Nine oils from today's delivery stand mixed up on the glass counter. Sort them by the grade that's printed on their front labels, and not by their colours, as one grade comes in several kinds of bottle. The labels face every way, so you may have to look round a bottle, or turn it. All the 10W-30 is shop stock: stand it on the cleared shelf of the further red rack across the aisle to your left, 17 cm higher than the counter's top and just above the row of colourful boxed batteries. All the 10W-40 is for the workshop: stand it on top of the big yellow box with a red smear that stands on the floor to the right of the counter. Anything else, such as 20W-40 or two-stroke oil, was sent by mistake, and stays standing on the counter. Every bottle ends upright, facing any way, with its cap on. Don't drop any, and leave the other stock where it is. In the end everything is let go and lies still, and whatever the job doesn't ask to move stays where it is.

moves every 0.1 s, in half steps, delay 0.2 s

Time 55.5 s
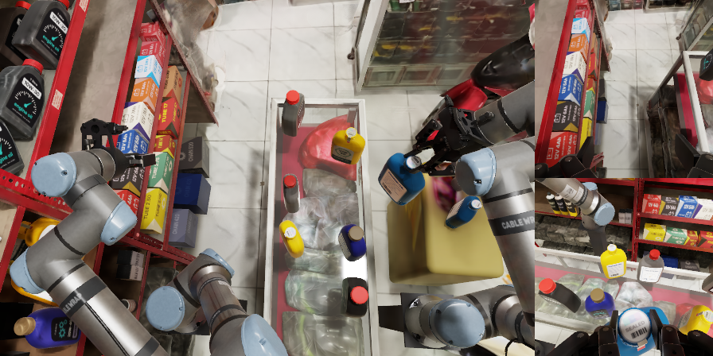C570 R564698327436577491486500599038 L388702339502587549600499498087

R715492515500564500490
R732492500499570502490
R740492484499572502490
R734492468499570502490
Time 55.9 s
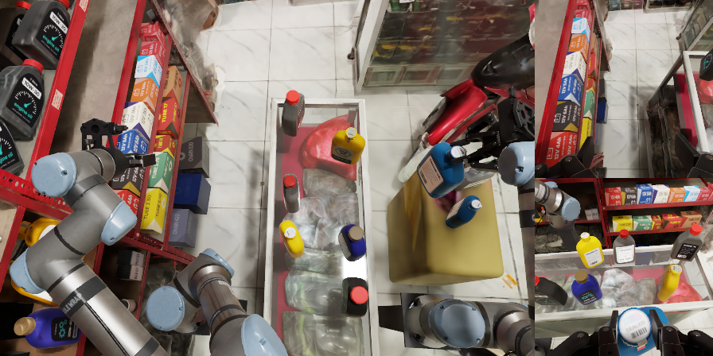C570 R593697332437577512517499598038 L388702339502587549600499498087

R716492455500566500490
R693492447500560500490
R662494445500550500490
R627496451500540500490
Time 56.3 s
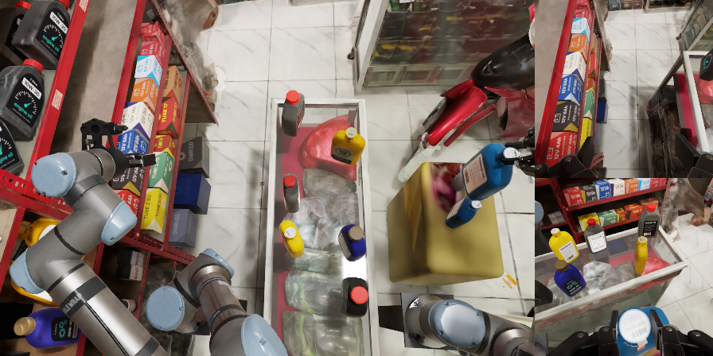C570 R617696330441576527542500591038 L388702339502587549600499498087

R592498461498530499490
R558500474498518499490
R534500485498510499490
R518502491
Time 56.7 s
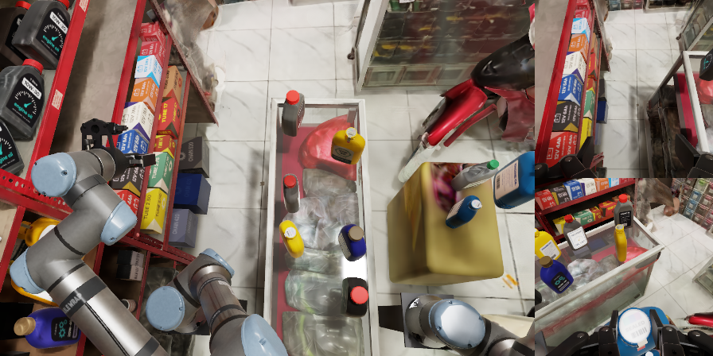C570 R634695323448576538558499581038 L388702339502587549600499498087

R509502497
R504502498
hold
hold
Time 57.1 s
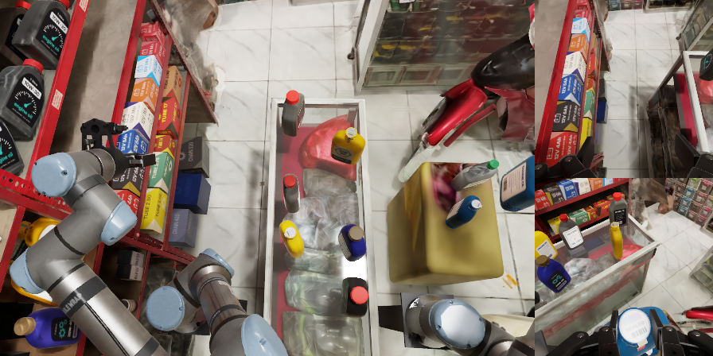C570 R636695322449577539560500580038 L388702339502587549600499498087

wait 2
R505506503
R514520512502502501490
R529546525
R549578538502506501490
R567612550499506502490
R585648560499508502490
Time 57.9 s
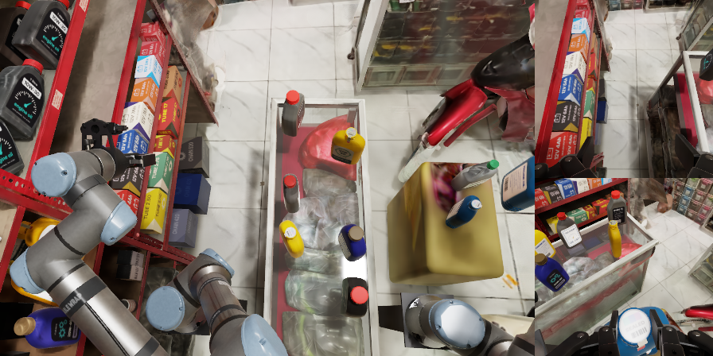C570 R639698324449577539561500579038 L388702339502587549600499498087

R598680562499510502490
R606712557500512500490
R610740545500512500490
R582690529500510500490
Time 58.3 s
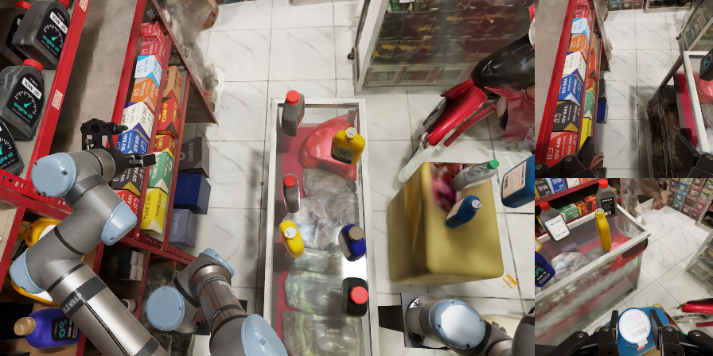C570 R650716331450577541564500577038 L388702339502587549600499498087

R579706515500510500490
R575722500500512500490
R572750483500512500490
R554702481500510500490
